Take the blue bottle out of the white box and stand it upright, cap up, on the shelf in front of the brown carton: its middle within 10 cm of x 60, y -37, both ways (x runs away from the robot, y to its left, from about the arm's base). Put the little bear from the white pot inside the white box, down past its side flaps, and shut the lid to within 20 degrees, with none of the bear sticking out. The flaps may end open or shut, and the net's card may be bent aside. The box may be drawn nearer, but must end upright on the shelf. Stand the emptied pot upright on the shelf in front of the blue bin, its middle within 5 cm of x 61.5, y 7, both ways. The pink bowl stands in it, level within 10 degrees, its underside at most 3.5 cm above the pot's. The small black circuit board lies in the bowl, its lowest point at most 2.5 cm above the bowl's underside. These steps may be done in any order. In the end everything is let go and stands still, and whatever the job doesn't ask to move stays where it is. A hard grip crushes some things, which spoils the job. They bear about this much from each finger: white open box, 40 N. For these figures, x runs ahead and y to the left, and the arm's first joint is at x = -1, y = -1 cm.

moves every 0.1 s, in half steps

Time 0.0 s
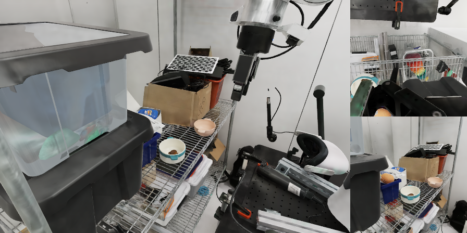C529 R543557372483597484455478413088e665478337

R492518523500502498460
R484536544503504496460
R477554567503506494460
R481550564503506494460
R478552569505504495466
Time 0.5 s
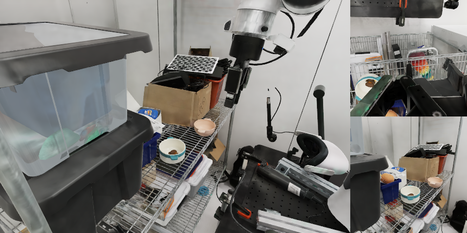C529 R541563378484598485451479415049e659476339

R477550575505504495476
R474552581507504495486
R478540569505502495500
R476542571505502495500
R471542576505502493500
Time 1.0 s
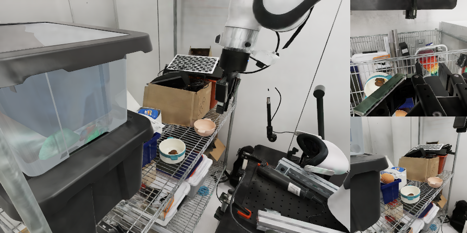C529 R537573388486598488448482417030e649473344

R468548584505504493500
R474538571503502494500
R471544574503502494500
R471546578505502493500
R469550586505504493500
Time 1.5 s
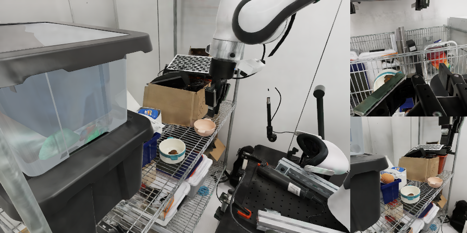C529 R533582399488599490444485419030e638472350

R474540571505502495500
R471544574505504495500
R471546578505504493500
R470552584505504493500
R474542573505504493500
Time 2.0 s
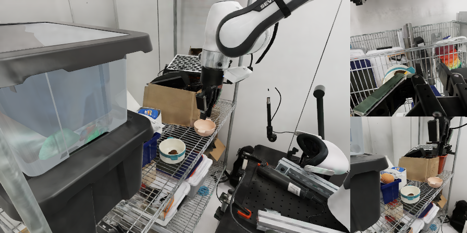C529 R529591411491599493441488420030e626473358

R471546574505504493500
R469548578505504493500
R468552584505506493500
R472542572505506495500
R471546574505506495500
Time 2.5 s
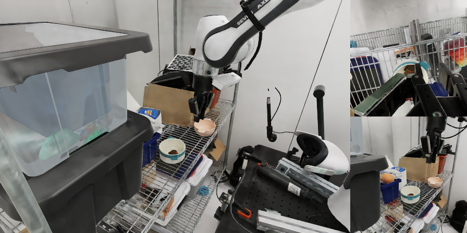C529 R525600422493600495438491422030e615477365

R471548578505508493500
R468554584505508493500
R472544572505508493500
R470550572505508495500
R469554574505508495500
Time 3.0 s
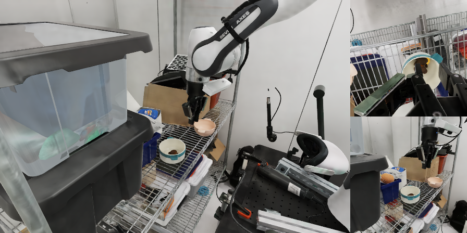C529 R521609432496600496436494424030e605482373

R468560580505508493500
R474550569505508493500
R470556568505506495500
R468562568505506495500
R468566570505506495500
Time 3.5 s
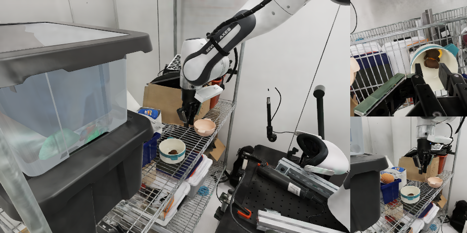C529 R517619442498600498433497425030e596490379

R473556562505506495500
R477554555505506497500
R478548547505504497500
R481542539
R482536535
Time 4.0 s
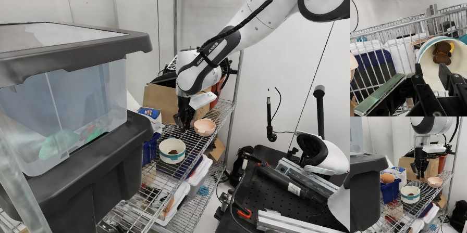C529 R514629448499600499432498426030e590497385

R484530532
R487526530
R489522527
R490518525
R490518525
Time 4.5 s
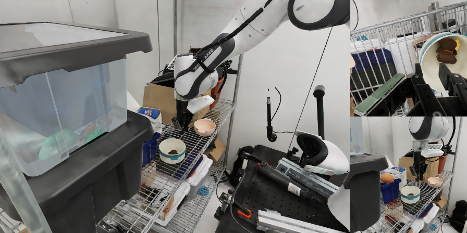C529 R513634450500600499432499426030e587501387

R490516525
R492514521
R495508519
R495504515
R495500515
